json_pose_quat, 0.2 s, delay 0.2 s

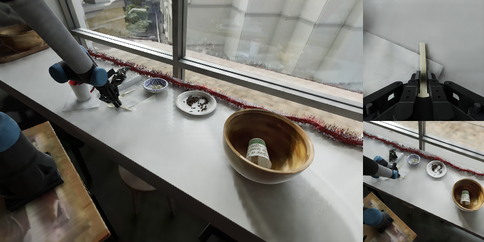R 413 230 29, 25 -44 -86, -87 -50 0, 10. Camera 145 -541 589, 51 54 -67, 74 -67 2
{"arm": {"position": [0.413, 0.230, 0.029], "rotation": [0.131, 0.837, -0.482, 0.225], "gripper": 0.010}}

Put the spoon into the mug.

{"arm": {"position": [0.413, 0.231, 0.046], "gripper": 0.000}}
